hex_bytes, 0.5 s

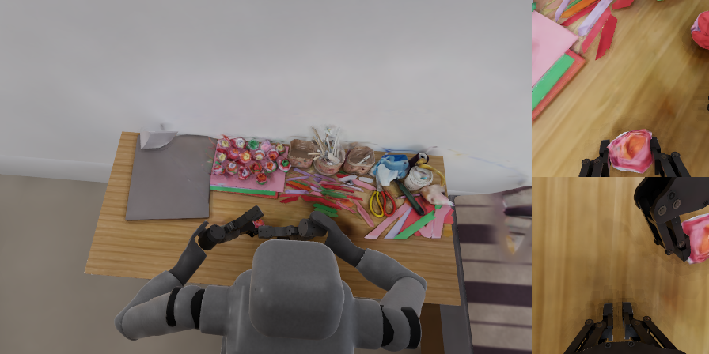R 56 1307 242, -42 91 -1, -3 0 100, 10. L -18 1296 319, 60 71 38, 53 0 -85, 39. Camera 1328, 1 93 37, 100 -1 0

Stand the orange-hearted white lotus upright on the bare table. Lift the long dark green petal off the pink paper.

7F27F88258038017FCA9B7F18078137EE8017FE26C
